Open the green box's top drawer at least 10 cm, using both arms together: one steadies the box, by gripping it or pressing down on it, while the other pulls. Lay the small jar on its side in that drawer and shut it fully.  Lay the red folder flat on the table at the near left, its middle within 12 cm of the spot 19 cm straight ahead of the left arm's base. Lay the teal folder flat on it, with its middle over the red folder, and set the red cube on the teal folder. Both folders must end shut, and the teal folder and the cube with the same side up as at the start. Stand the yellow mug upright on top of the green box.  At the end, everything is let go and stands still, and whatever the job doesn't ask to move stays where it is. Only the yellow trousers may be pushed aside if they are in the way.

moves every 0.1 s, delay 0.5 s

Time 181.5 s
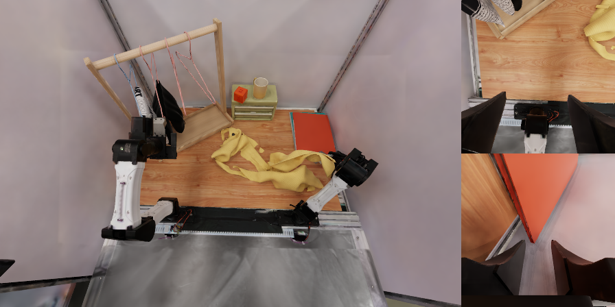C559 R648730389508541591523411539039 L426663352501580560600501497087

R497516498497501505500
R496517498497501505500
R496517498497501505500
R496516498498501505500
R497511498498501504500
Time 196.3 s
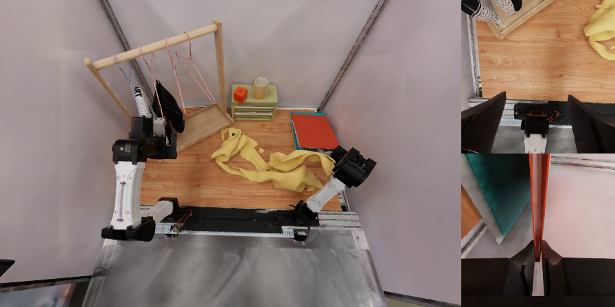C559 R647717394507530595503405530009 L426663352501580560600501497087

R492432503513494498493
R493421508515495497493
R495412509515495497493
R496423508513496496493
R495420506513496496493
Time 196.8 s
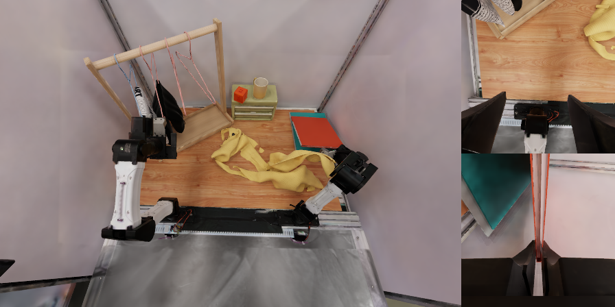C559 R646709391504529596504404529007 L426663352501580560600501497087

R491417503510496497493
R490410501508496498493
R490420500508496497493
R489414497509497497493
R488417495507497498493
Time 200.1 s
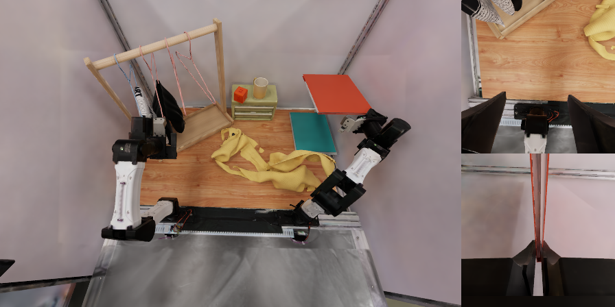C559 R643643392502511599501401511007 L426663352501580560600501497087

hold
R479487496499498502493
R460475492499495503493
R448469489498493504493
R439464488499491503493
R440468488499489504493
R458485491497492505493
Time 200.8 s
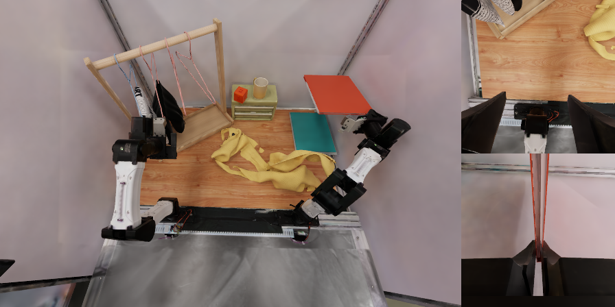C559 R644644392503512599501401512007 L426663352501580560600501497087

R461499493494491507493
R459507495493489507493
R451506494492486507493
R456501493495487504493
R452496491497485503493
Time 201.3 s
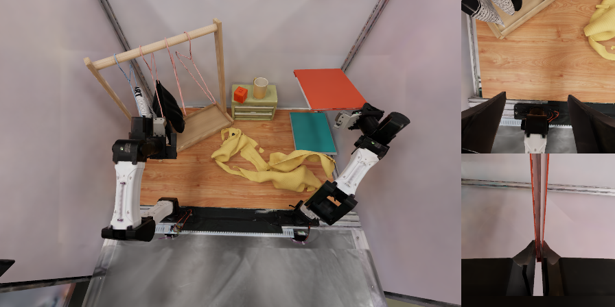C559 R628631389496511599499401511007 L426663352501580560600501497087

R448496490497483502493
R442499490496481502493
R452501492496483502493
R451502490496482502493
R450504489496482502493
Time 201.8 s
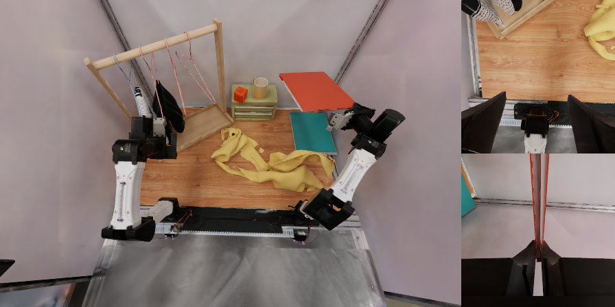C559 R617630388485516598502401516007 L426663352501580560600501497087

R444506488495480502493
R437508487495477502493
R436507484495476502493
R439508483495476502493
R440510483495476502493
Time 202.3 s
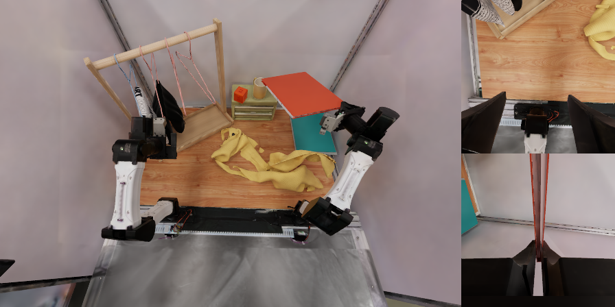C559 R602627386471517594498402518007 L426663352501580560600501497087

R440511482494476503493
R441512482494476503493
R441513481494476503493
R441513480494476502493
R442513480494477502493
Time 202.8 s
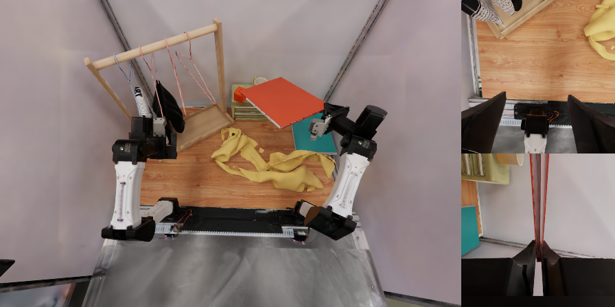C559 R584628384452520585492402519007 L426663352501580560600501497087

R443517480494477502493
R445520480494478502493
R449523481494479502493
R450530482494479502493
R453535485494480501493
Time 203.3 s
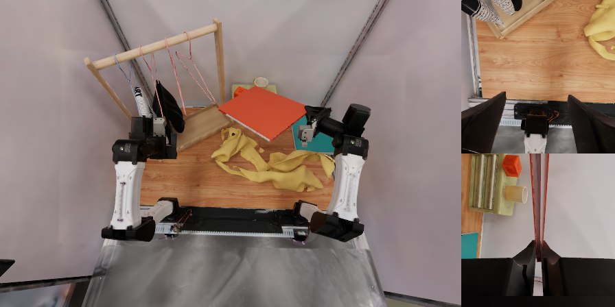C559 R565629381434523571486403518008 L426663352501580560600501497087

R453536487495481501493
R454536487496481501493
R455536489497482501493
R457537490498483500493
R468530493498487500493
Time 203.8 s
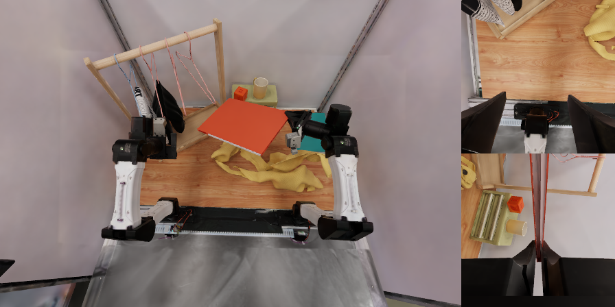C559 R546633377419525553481403516008 L426663352501580560600501497087

R469532495498488500493
R468535496497488500493
R462541496497486500493
R468537495496487500493
R470537496497488501493
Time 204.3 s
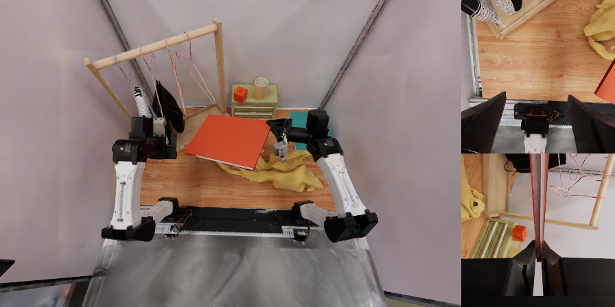C559 R530643373410525535477403512008 L426663352501580560600501497087

R470536496498488502493
R464539495499486502493
R469535493497487501493
R470536494497487501493
R470534494498487502493
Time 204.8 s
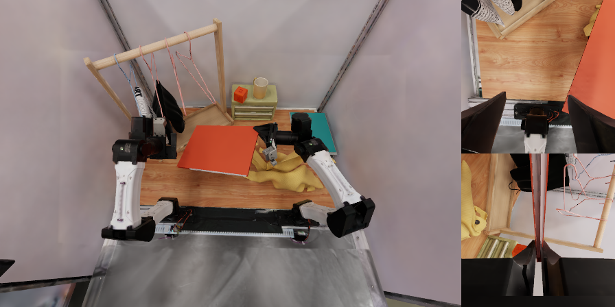C559 R519652373407526524475403508008 L426663352501580560600501497087

R464539493499485503493
R470536489497486502493
R469535487497486502493
R468530487498486503493
R462530486498485504493
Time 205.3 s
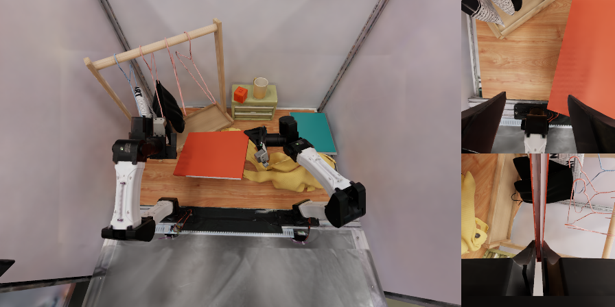C559 R509662375405525516475403504008 L426663352501580560600501497087

R458536484496486502493
R458536484496487502493
R462530484496489502493
R461526487496492502493
R460523489496494501493
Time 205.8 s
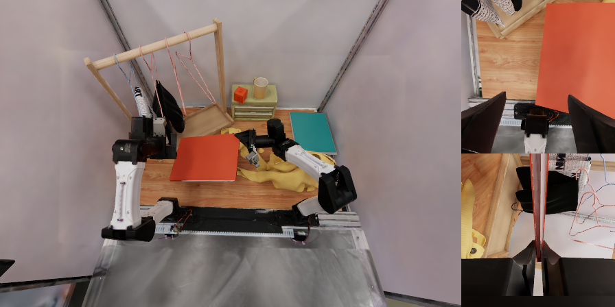C559 R498672378403524508476403499008 L426663352501580560600501497087

R462517491497496501493
R460515493497497501493
R460514495497498501493
R462514496497498501493
R461517495497498501493
